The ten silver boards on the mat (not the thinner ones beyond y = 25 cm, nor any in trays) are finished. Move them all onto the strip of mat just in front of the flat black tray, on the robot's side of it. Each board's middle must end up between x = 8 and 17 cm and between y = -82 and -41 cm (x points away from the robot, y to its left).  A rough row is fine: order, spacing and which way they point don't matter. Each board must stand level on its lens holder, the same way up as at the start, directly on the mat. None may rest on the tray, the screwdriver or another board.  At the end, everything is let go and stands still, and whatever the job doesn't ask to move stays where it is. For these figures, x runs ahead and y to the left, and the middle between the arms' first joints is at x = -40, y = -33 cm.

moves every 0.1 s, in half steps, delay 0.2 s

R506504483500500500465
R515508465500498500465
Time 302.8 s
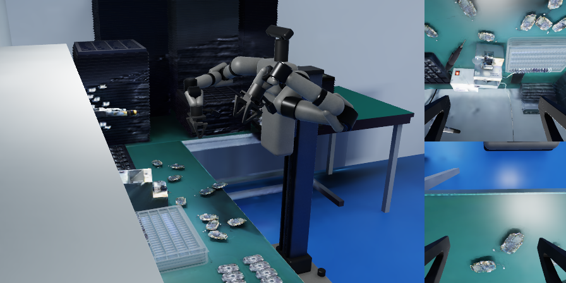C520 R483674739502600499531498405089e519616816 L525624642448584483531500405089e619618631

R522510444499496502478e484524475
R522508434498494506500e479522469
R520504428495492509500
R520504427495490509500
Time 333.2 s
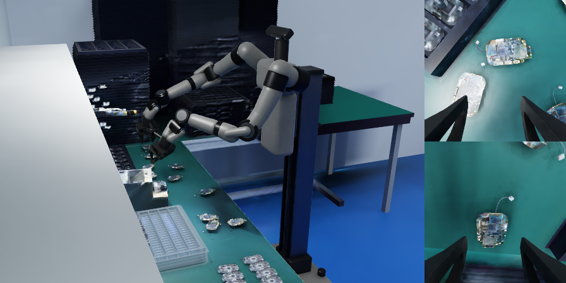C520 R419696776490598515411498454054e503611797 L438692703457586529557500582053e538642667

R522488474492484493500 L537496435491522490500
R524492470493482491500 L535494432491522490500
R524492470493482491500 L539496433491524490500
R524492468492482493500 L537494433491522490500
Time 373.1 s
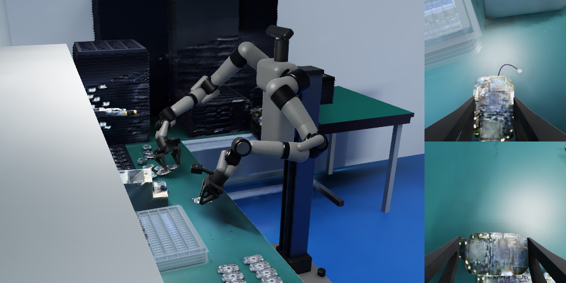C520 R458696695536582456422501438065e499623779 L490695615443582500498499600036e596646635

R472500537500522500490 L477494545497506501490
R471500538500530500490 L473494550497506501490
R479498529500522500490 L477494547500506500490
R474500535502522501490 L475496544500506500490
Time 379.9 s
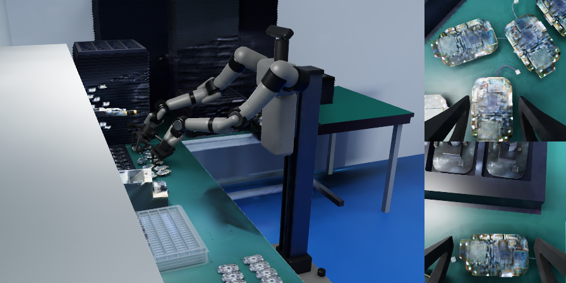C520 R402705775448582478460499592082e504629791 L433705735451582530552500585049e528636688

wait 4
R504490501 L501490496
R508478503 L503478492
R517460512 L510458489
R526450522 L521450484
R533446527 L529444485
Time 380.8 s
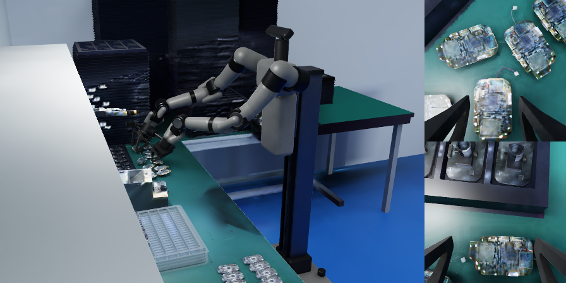C520 R402702773446581476460500591082e506628794 L433702735451582530552499585049e529637687

R538446531 L535446487
R545454529 L540452500
R548458530 L547458506
R544472527 L543470511
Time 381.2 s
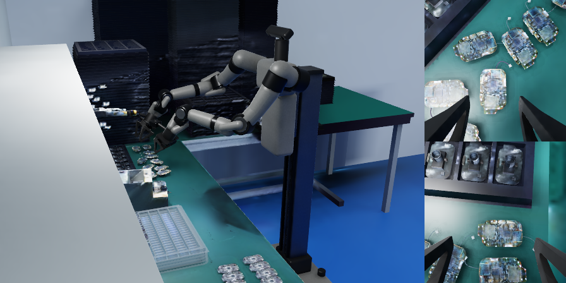C520 R408689775446581476460501592082e511624804 L438689733450582530552500586049e533641681

R538482524 L535480509
R524496517 L522494504
R513504511 L513502505
R504506506 L506504502
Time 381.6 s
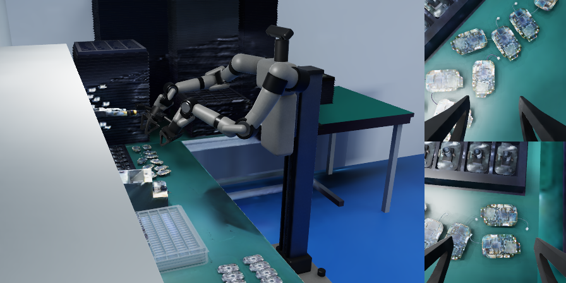C520 R414682778446581476460500592082e516620812 L444682734450582530552500586049e536645680

R504506508 L506504500
R504504506 L506502502
R504504506 L506504500
R503502503 L504502501
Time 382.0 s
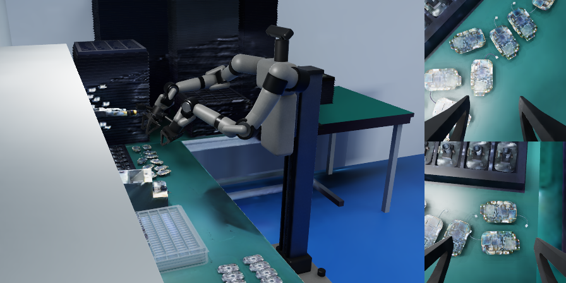C520 R415682779447581477460500592082e517619813 L445682734451582530552500586049e536645680

hold
hold
hold
hold
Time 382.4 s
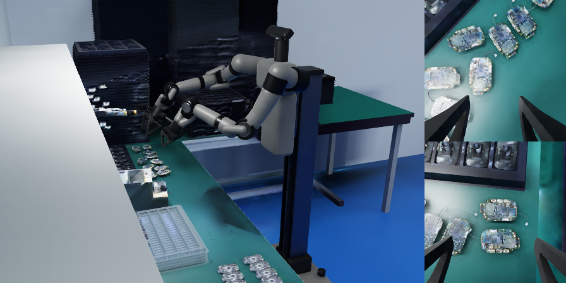C520 R415683779447582477460500592082e517619813 L446683734451582530552500586049e536645680

hold
hold
hold
hold
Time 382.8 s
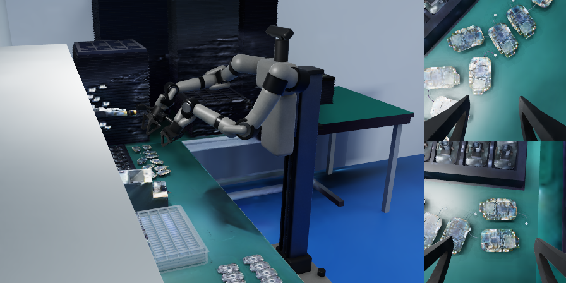C520 R416683779447582477460500592082e517619813 L446683735451582530552500586049e536645680

hold
hold
hold
hold
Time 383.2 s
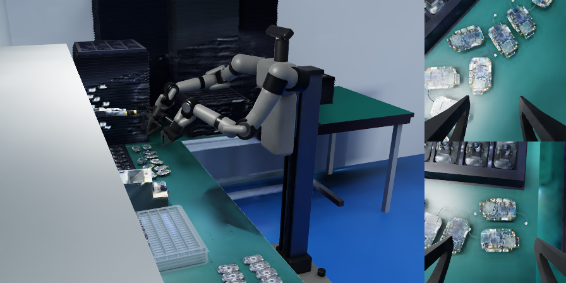C520 R416683779447582477460500592082e517619813 L446683735451582530552500586049e536645680

hold
hold
hold
hold
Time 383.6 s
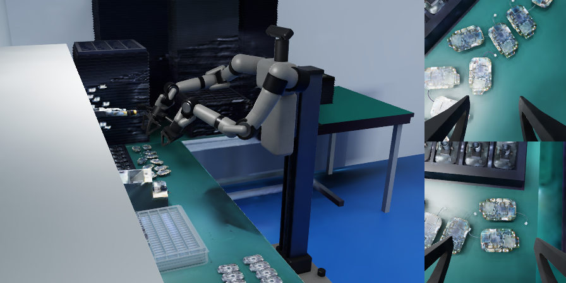C520 R416683779447582477460500592082e517619813 L446683735451582530552500586049e536645680

done
